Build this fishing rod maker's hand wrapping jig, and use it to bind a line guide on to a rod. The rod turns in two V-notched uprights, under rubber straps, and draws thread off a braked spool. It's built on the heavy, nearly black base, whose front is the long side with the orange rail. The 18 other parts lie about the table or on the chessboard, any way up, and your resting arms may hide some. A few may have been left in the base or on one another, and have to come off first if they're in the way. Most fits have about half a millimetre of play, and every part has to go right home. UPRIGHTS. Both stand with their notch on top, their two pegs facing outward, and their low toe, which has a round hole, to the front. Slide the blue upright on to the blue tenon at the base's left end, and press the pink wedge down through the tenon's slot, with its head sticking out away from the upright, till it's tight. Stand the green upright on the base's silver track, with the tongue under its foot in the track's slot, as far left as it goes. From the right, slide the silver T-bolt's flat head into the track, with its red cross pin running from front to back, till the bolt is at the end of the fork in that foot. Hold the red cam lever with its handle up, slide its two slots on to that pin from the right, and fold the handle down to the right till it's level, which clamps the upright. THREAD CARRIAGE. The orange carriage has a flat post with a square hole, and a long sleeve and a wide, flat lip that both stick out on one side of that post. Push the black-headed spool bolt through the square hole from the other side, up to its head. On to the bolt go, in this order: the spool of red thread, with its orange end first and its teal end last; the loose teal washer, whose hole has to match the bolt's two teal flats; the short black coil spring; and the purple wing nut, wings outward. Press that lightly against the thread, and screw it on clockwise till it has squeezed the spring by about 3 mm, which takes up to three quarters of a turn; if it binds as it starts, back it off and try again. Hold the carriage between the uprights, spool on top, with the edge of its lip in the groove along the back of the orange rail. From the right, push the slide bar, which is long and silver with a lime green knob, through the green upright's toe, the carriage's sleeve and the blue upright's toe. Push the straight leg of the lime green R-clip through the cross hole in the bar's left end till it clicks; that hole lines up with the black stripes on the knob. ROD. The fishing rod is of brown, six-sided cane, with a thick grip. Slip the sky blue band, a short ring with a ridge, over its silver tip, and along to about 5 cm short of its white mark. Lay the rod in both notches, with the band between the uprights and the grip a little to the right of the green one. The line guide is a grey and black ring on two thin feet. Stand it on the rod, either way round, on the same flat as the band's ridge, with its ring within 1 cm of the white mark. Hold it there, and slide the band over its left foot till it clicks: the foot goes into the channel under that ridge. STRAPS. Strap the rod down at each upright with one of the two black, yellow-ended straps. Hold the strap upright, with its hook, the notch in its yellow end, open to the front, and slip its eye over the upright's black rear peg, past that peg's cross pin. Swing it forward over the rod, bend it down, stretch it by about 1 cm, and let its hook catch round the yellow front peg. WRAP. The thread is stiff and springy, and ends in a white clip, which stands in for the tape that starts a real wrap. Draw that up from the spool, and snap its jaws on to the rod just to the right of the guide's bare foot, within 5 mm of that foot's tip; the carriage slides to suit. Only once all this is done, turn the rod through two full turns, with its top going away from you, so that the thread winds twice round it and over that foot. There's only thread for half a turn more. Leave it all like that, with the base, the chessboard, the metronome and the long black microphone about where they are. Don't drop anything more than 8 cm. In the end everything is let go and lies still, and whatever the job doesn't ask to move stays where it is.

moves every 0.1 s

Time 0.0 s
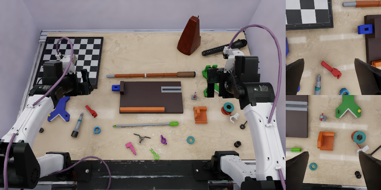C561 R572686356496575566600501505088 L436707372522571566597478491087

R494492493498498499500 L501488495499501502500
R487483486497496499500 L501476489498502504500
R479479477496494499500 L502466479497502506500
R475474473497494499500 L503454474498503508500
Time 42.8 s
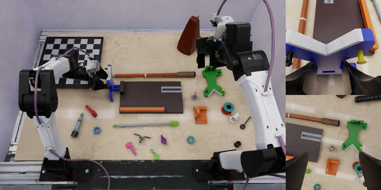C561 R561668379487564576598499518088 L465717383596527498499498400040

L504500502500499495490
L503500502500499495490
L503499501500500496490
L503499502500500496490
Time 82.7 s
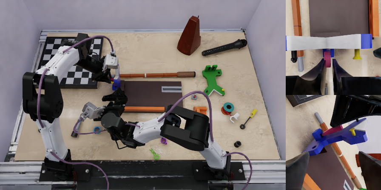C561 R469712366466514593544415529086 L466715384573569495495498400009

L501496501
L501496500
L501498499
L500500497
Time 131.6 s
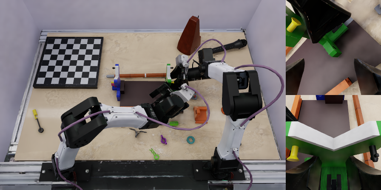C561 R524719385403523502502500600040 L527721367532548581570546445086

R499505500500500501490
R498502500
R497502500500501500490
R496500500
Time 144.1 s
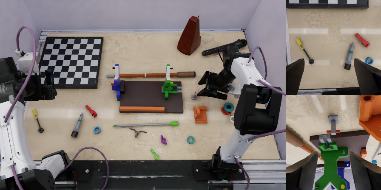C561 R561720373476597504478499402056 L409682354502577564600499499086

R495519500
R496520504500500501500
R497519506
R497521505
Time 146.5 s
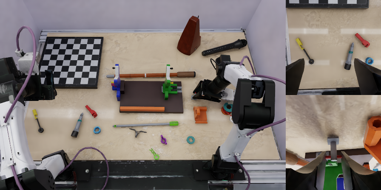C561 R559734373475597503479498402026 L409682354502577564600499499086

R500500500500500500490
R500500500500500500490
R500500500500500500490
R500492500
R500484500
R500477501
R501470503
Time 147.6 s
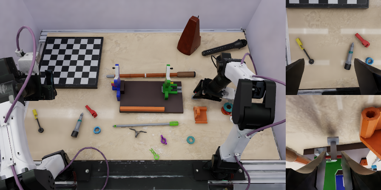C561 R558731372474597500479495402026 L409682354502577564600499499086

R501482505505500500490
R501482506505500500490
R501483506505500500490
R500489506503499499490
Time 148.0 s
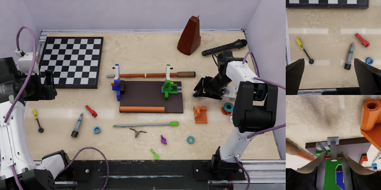C561 R558727373474597504479498402026 L409682354502577564600499499086

R500496503
hold
R501504498
R501504499
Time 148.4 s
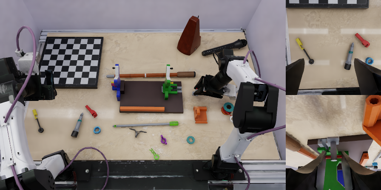C561 R558725374474597505479499402026 L409682354502577564600499499086

R501504499
R501504499
R501504500
R501504500
R501504499
R501503500
R500503500
R500503500
hold
R496502505500497500490
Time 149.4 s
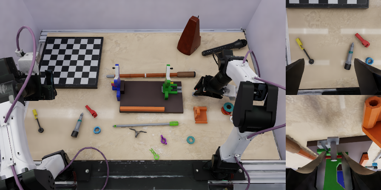C561 R558726374474597504479498402026 L409682354502577564600499499086

R492502510500493499490
R487506516499491499490
R485507518499490499490
R487508514499492500490
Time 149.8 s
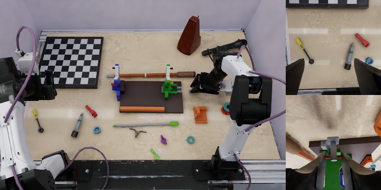C561 R555729379475597501487497401026 L409682354502577564600499499086

R490507510499493500490
R494503505499495500490
R494502505500496500490
R494502504500496500490
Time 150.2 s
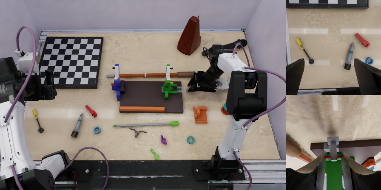C561 R553731381475597499491497400026 L409682354502577564600499499086

R494503504500496500490
R493504505500496500490
R493504505500496500490
R494503504500496500490
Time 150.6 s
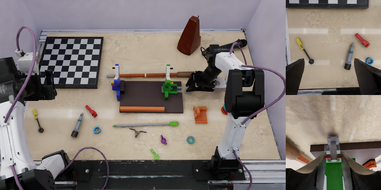C561 R551733382475597497495496400026 L409682354502577564600499499086

R496500503500497500490
R498499502
R499498501
R499498500
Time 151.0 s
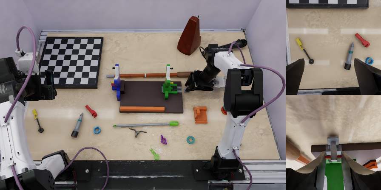C561 R551733383475597497496496400026 L409682354502577564600499499086

R499498500
R499498500
hold
hold
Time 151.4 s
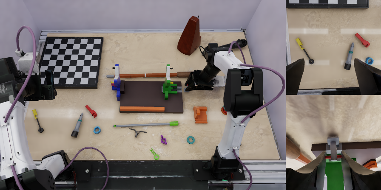C561 R551733383475597497497496400026 L409682354502577564600499499086

hold
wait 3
R497500500500500499490
R494501500
R492501501500500498490
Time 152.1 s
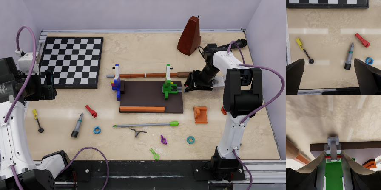C561 R550733382476597496498496400026 L409682354502577564600499499086

R495500501
R498500502
R501500502
R502500502
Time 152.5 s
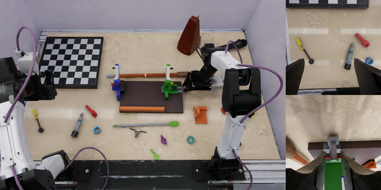C561 R548733382477597496500496400026 L409682354502577564600499499086

R502500502
R501500502
R501500502
hold
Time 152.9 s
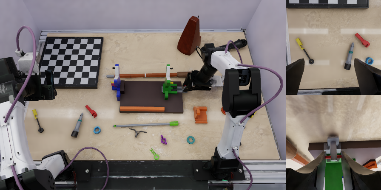C561 R548733382477597496498495400026 L409682354502577564600499499086

hold
R498499500501500501490
R495499499501499502490
R495500501
R495501502501500501490
R495500503501501502490
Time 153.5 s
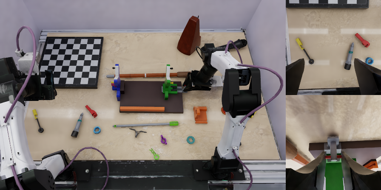C561 R548733383477597496497495400026 L409682354502577564600499499086

R495498503
R494499501501499503490
R492498499501498503490
R492500499501498502490
R491501499501498501490
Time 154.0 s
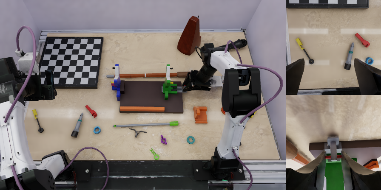C561 R548733383477597496496495400026 L409682354502577564600499499086

R491501501
R491500502501500502490
R491499502
R491498501501499503490
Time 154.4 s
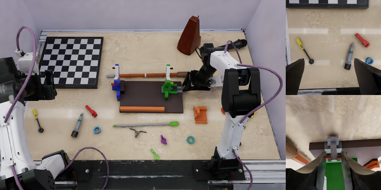C561 R548733383477597496496495400026 L409682354502577564600499499086

R491499500501498503490
R491501500501498502490
R491501500
R491501500
R491500500
R491501500
R491501499
R492501499
R492500499
R492500499
R492501499
R493501498
R493501498
R493501498
R494501498
R493501498
R493501498
R494501498
R494501498
R493501498
R493501498
R497501499
R500501500500498501490
R502501500
R502501500
R505501501501498500490
R508501501
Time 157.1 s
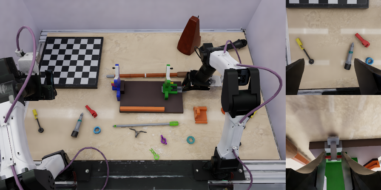C561 R547733383477597496496495400026 L409682354502577564600499499086

R508501501
R508501501
R508501501
R508501501
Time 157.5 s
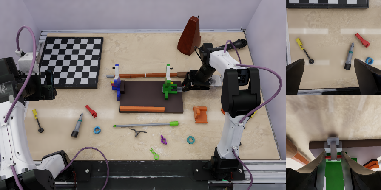C561 R547733383477597497498496400026 L409682354502577564600499499086

R508501501
R508501501
R506501500
R506501500
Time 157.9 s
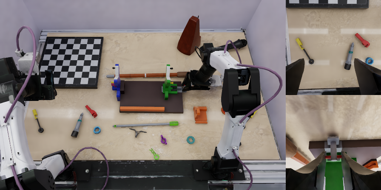C561 R547733383476597497499496400026 L409682354502577564600499499086

R506500501
R505500501
R505500501
R503500501
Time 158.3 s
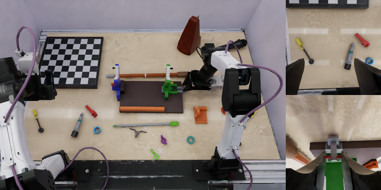C561 R548733383476597497499496400026 L409682354502577564600499499086

R502499501
hold
hold
hold
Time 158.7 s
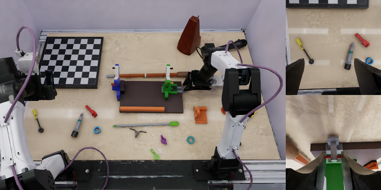C561 R549733383477597497498496400026 L409682354502577564600499499086

R499498501
R499498500
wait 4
R496498499
R492498498500498502490
R492499500500499501490
R493500502500501500490
R494499502500501501490
R494497503500502502490
R494497500500500502490
R492498498500499502490
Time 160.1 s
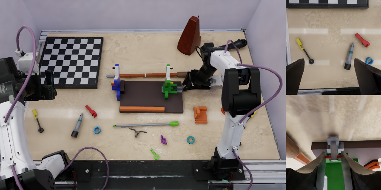C561 R548733384477597497498497400026 L409682354502577564600499499086

R492500497500499501490
R491502497
R490501499
R490501500500501501490
R489499499499500502490
R489497498499500503490
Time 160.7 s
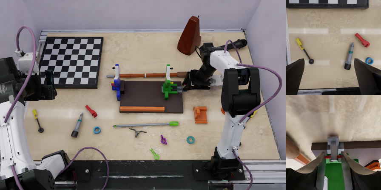C561 R548733384478598497497497400026 L409682354502577564600499499086

R489498498
R489500498500499502490
R489500499
R489500499
R489499498
R489499498
R489499497
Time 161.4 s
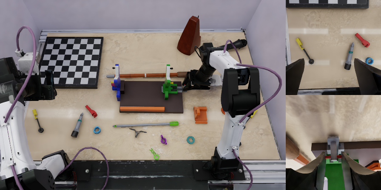C561 R548734384479598497497496400026 L409682354502577564600499499086

R489499497499499503490
R490499497499499503490
R490499497499499503490
R490499497499499503490
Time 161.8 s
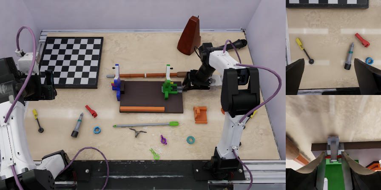C561 R548734384480598497497496400026 L409682354502577564600499499086

R491499498499499503490
R491498498499499504490
R491498498500499504490
R491498498500499504490
R491498498500499504490
R491498497499499504490
R491498497499499504490
R491498497499499504490
R491498498500499504490
R494498498500499503490
R497498498
R500498498500498502490
R500498498
R503498497
R506497498500498501490
R507497498
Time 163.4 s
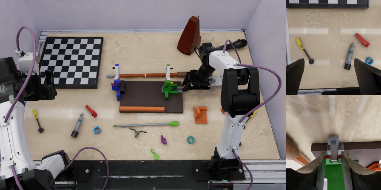C561 R548734384480598497497497400026 L409682354502577564600499499086

R506497499
R506497499
R506497499
R506497499
R506497499
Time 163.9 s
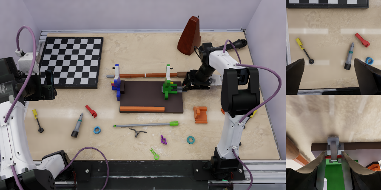C561 R548734384480598497498497400026 L409682354502577564600499499086

R506497499
R505498499
R504498499
R504499499
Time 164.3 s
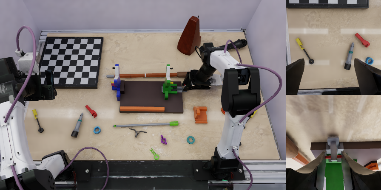C561 R548733384478597497500497400026 L409682354502577564600499499086

R503499499
R503499499
R503499499
R503500500
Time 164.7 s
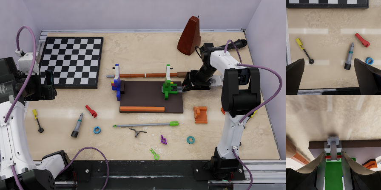C561 R547733383476597496500496400026 L409682354502577564600499499086

R505500502501500497490
R505500502501500497490
R504500502501500497490
R504500502501500497490
R503500502
R503500502
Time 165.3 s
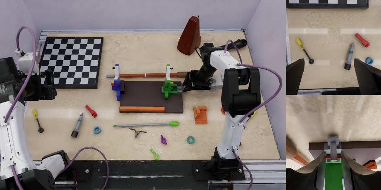C561 R548733383478597496500496400026 L409682354502577564600499499086

R501499502
R500499502
R500499502
R500499501
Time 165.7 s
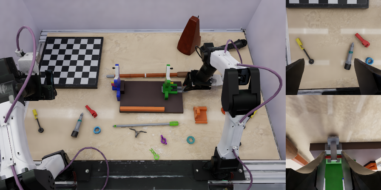C561 R549733383479598497500497400026 L409682354502577564600499499086

R499499501
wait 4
R496500499500500502490
R493500498500499503490
R493502500500500502490
R494503502
R494501503500502502490
R494499503500502503490
R493499501500501503490
R491499498500499503490
R491501498
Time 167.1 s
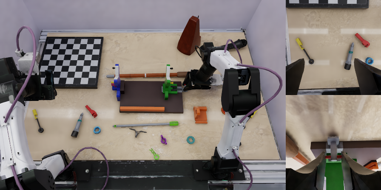C561 R548733383479598497500497400026 L409682354502577564600499499086

R491504498500499501490
R491503500500501501490
R490502502
R490500501500501503490
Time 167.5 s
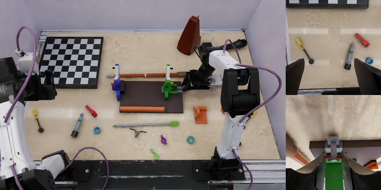C561 R547733383479598497500497400026 L409682354502577564600499499086

R492498500500501504490
R494500500500501503490
R494502500
R494501500
R494501500
R494501499
R494501499
R494501499
R494501499
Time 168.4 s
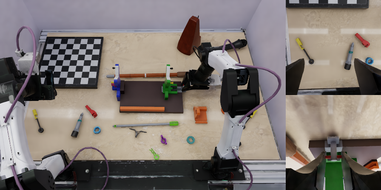C561 R546733383479598497499496400026 L409682354502577564600499499086

R495501499
R495501499
R496501499
R497501499
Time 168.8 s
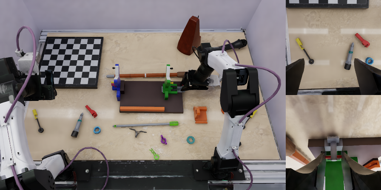C561 R545733383477597497499496400026 L409682354502577564600499499086

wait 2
R502501499
R503501499
R503501499
R503501499
R502501500
R502501499
R502501500
R500500500500498501490
R497500500500497505490
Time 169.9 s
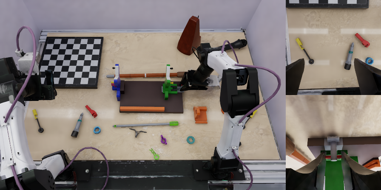C561 R544733383476597497499497400026 L409682354502577564600499499086

R495500500500499503490
R492501500500501502490
R490500500499502504490
R491499501499504506490
